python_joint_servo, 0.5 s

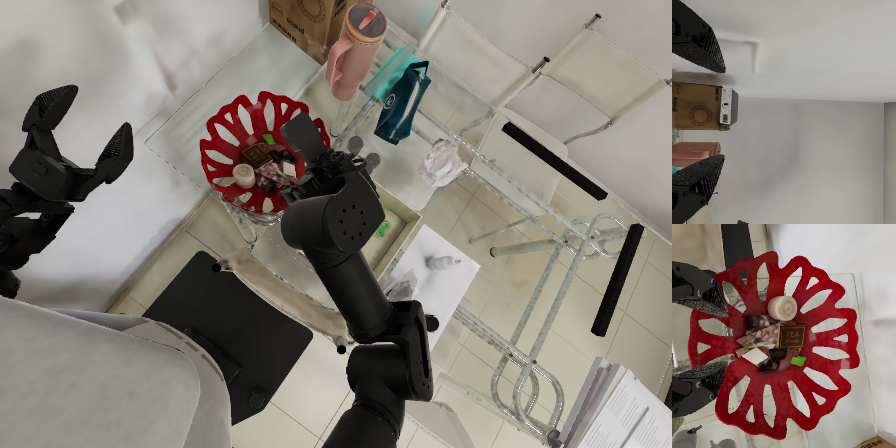R joints -52 -14 58 -107 20 82 74, 448 50 169, 9 43 -90, 98 -20 1, 54. L joints 66 21 13 -141 18 -35 12, 304 313 375, 96 3 29, 2 -100 3, 92. Camera 241 -66 855, 26 -2 -97, 58 -80 17
right.servo_j([-0.901, -0.250, 1.014, -1.860, 0.343, 1.438, 1.299])
right.gripper.move(0.054)
left.servo_j([1.145, 0.370, 0.221, -2.469, 0.318, -0.606, 0.211])
left.gripper.move(0.092)

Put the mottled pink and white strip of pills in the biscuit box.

right.servo_j([-0.803, -0.086, 0.950, -1.682, 0.353, 1.327, 1.160])
